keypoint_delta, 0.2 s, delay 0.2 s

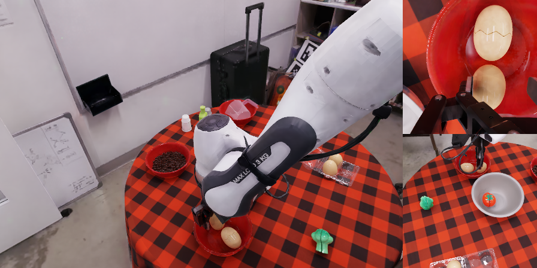R 5 665 446, 0 100 -1, -81 0 -59, 63. Camera 718, -3 62 78, 100 5 0

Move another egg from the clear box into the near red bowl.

R530437513507499501494500504
